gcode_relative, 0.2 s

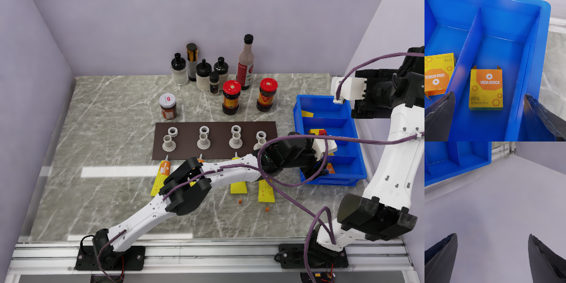R 329 -412 365, 67 14 -73, 74 -2 68, 61. L 270 -362 101, 17 -95 -26, -98 -19 2, 63. Camera -181 1 957, 53 -1 -85, -1 -100 0

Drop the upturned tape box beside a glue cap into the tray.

T1 G91 G1 X0.0 Y0.0 Z0.0 A0.0 B0.0 C0.0 S62.2
T2 G91 G1 X-15.4 Y41.2 Z14.6 A3.4 B2.6 C-1.8 S71.9
